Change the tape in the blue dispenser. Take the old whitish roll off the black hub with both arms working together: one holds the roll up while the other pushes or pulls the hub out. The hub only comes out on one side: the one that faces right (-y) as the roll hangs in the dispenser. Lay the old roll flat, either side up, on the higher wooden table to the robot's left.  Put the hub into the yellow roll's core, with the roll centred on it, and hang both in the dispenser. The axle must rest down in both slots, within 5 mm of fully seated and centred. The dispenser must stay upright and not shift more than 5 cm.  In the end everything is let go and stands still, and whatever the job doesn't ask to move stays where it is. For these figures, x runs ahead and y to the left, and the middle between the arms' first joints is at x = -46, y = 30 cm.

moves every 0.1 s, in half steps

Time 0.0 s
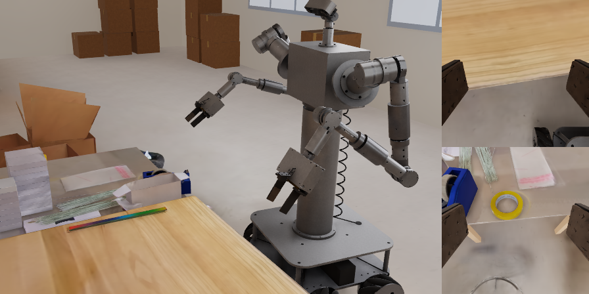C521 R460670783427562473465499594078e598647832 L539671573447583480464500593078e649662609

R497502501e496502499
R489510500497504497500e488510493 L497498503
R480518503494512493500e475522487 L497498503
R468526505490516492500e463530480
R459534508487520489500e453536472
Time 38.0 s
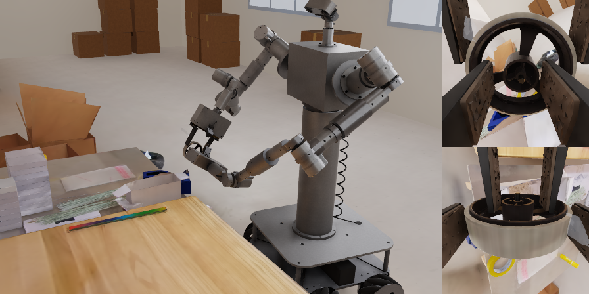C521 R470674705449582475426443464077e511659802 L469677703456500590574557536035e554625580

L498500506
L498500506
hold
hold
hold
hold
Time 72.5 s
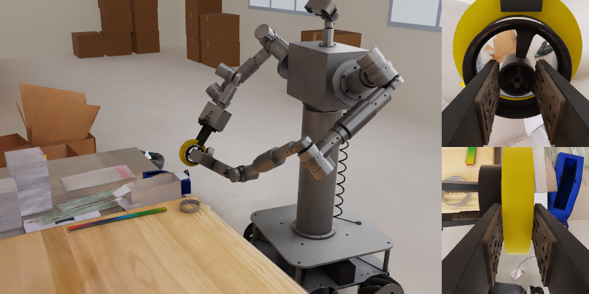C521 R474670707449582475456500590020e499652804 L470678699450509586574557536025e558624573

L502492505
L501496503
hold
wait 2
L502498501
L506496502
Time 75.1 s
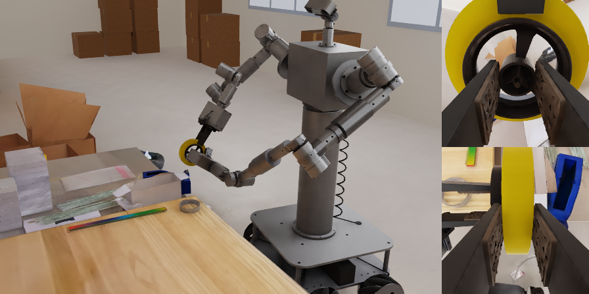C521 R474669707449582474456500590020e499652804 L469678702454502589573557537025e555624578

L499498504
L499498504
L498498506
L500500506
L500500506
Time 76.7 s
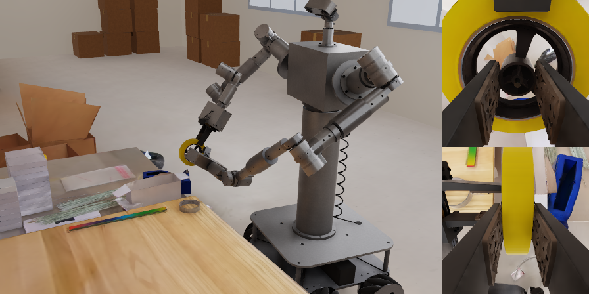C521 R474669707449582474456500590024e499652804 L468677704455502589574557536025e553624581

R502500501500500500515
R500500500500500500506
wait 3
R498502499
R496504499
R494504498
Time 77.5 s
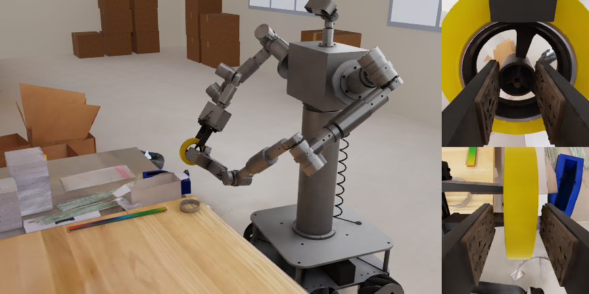C521 R473670707449582474456501590034e499652804 L468677705455501589574557536025e553624581

R494504498
R495504496
R497504497
R496504499
R496504499
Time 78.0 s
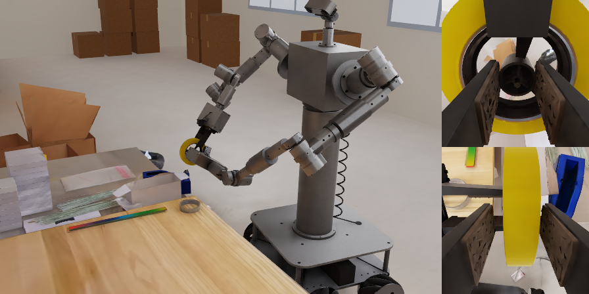C521 R472671706449582474456501590034e499652804 L468677705455501589574557536025e553624581

R496504499
R494504498
R494504498
R496504499
hold
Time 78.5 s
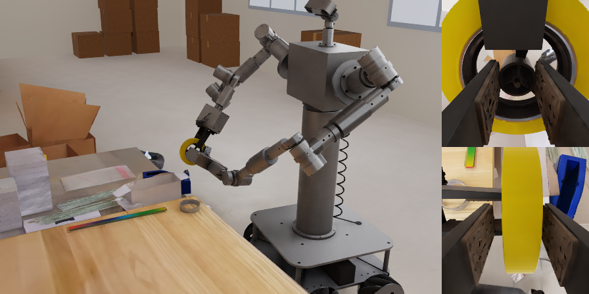C521 R471671706449582474456501590034e499652804 L468677705455501589574557536025e553624581

hold
hold
hold
R500500500500500500490
R500500500500500500490
R500500500500500500481
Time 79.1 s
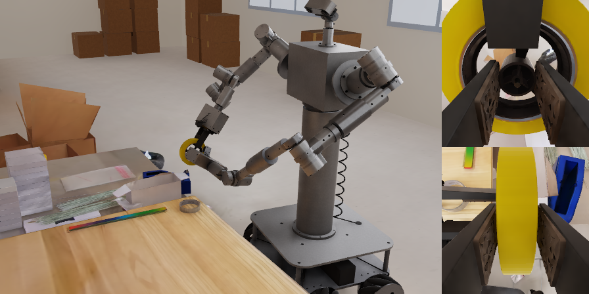C521 R471672706448582475456500590024e499651805 L468677705455501589574557536025e553624581

R500500500500500500482
R501500498500500500484
R501500498500500500490
R500500500500500500490
R500500500500500500490
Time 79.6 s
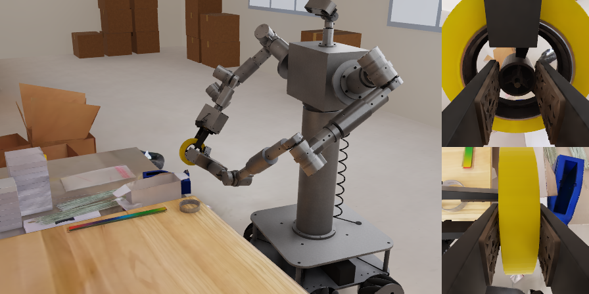C521 R471672706448582475457500590022e499652805 L468677704455502589574557536025e553624581

hold
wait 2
L502500501500500500514
L500500500500500500509
hold
hold
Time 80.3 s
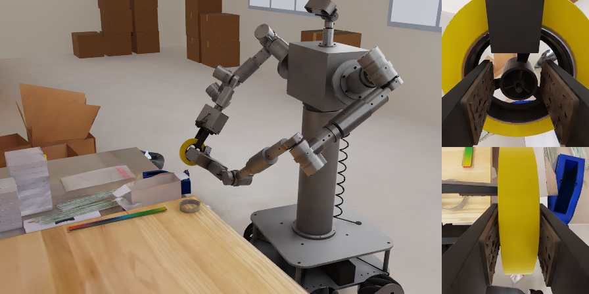C521 R471672706449582475456500590022e499652805 L468677705455501589574557536034e553624580

hold
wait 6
L507500481e508500484
L524498436e523488444
L544494386e542474403
L559488364e559462386
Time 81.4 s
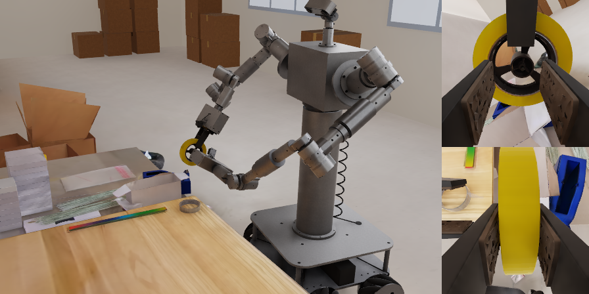C521 R471672706449582474456501590022e499652805 L475674690456500590574557536034e558621569

L562484378e559460398
L544488416e544470433
L518494464e519486473
L503500492
hold
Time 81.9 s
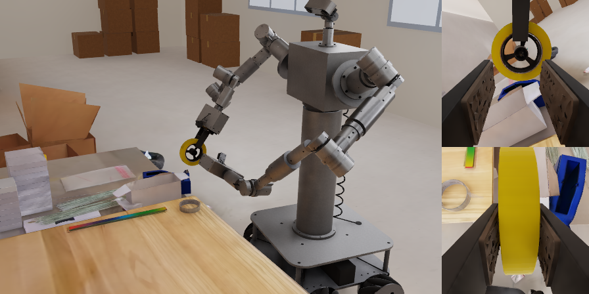C521 R471672706449582474456501590022e499652804 L483673676455501589574557536034e566615556

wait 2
R491496497e504504495
R462486488496506500490e519512484
R426478486492512499490e537522469
R399484497492516497490e554528458
R386504520498520495490e565530452
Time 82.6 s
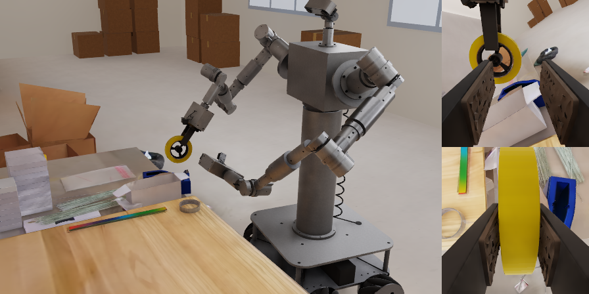C521 R453668705447581476464504593022e507656798 L483673676455501589574557536034e566615556

R389530542501522492490e571528447
R407556561505522487490e570522449
R431574571510518485490e561516456
R458572561510512485490e549510465
R481550540506508489490e531506480
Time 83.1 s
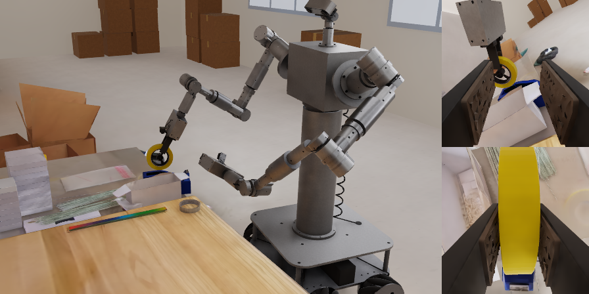C521 R434684721454588490479500598022e522661787 L483673676455501589574557536034e566615556

R494520515e514502492
hold
hold
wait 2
R501508498
R501516496
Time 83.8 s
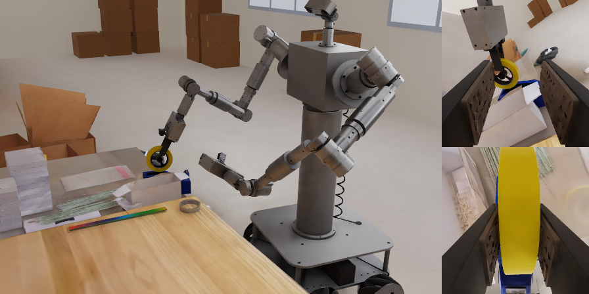C521 R434686721454588490480500598022e524661786 L483673676455501589574557536034e566615556

R503518499
R503514499
R501514498
R500514500
R500512500
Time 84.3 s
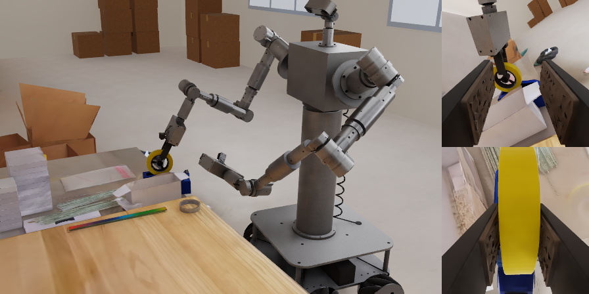C521 R434690721454589491479500598022e525662787 L483673676455501589574557536034e566615556

R500512500
R500510500
R500510500
R500510500
R500508500
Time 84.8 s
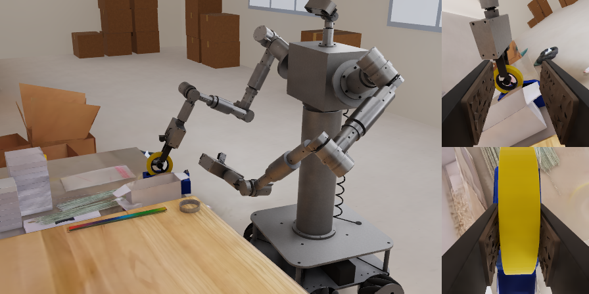C521 R434692721454589490479500598022e526662787 L483673676455501589574557536034e566615556

R502506501
R500506500
R500508500
R500506500
R500506500
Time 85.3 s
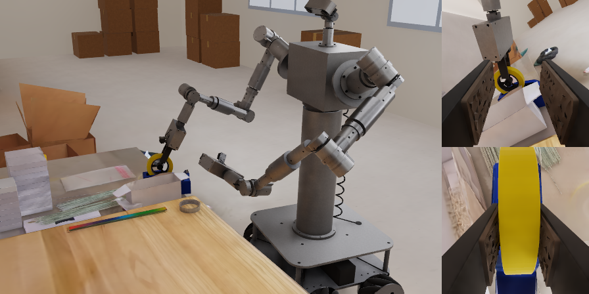C521 R434694721454589491479500598022e527662788 L483673676455501589574557536034e566615556

R500506500
R500508500
R500508500
R502506501
R502504501
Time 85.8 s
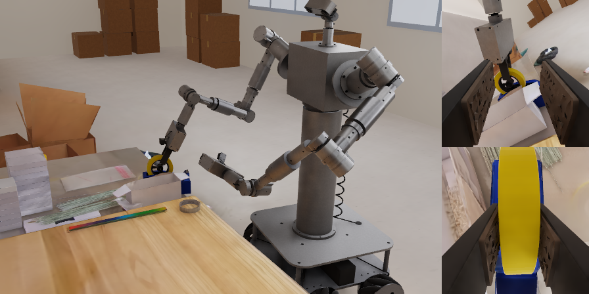C521 R434695721455589491479500598022e527663788 L483673676455501589574557536034e566615556

hold
hold
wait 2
R498508499500500500506
R498516499
R500518500
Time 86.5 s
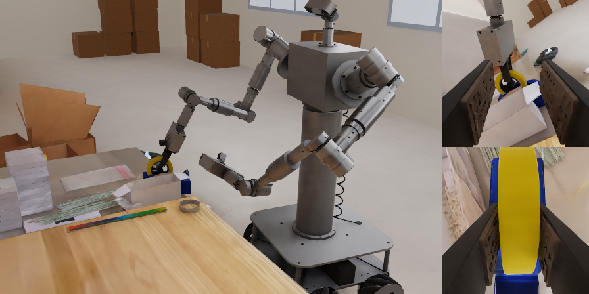C521 R434698721454588490480500598022e528663788 L483673676455501589574557536034e566615556

R500518500
R500512500
R500510500
R500512500
R500512500
